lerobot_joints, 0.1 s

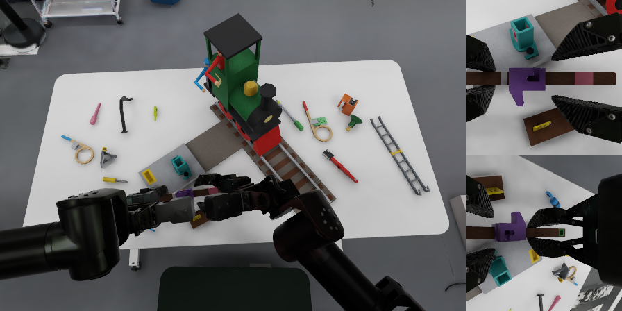R joints -10 -20 38 -114 35 20 61, 374 88 89, 20 72 -66, 90 14 42, 42. L joints -57 60 -83 -141 30 78 -1, 372 180 62, 43 -11 -89, -90 -13 -42, 18. Camera 161 -12 856, 39 1 -92, 0 -100 -1
{"right_j1.pos": -10.3, "right_j2.pos": -19.8, "right_j3.pos": 38.3, "right_j4.pos": -114.5, "right_j5.pos": 34.7, "right_j6.pos": 20.2, "right_j7.pos": 60.5, "right_grip.pos": 45, "left_j1.pos": -56.5, "left_j2.pos": 59.5, "left_j3.pos": -83.4, "left_j4.pos": -140.7, "left_j5.pos": 30.3, "left_j6.pos": 77.9, "left_j7.pos": -1.3, "left_grip.pos": 19}

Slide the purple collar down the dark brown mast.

{"right_j1.pos": -11.0, "right_j2.pos": -19.5, "right_j3.pos": 38.8, "right_j4.pos": -113.1, "right_j5.pos": 34.5, "right_j6.pos": 20.1, "right_j7.pos": 60.2, "right_grip.pos": 46, "left_j1.pos": -56.5, "left_j2.pos": 59.5, "left_j3.pos": -83.4, "left_j4.pos": -140.7, "left_j5.pos": 30.3, "left_j6.pos": 77.9, "left_j7.pos": -1.2, "left_grip.pos": 0}
